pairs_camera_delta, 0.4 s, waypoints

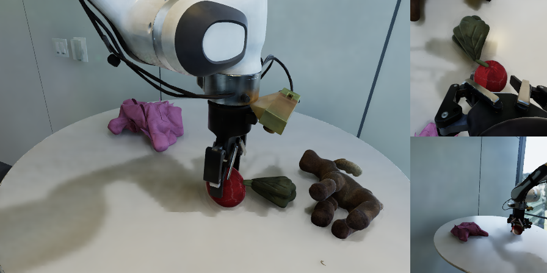R 39 89 537, -2 90 43, -42 39 -82, 87. Camera 352, 3 -90 -44

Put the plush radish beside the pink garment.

position x=+3 y=+3 z=+2 rotation rx=+0.0 ry=-0.2 rz=+0.6 grip=+1
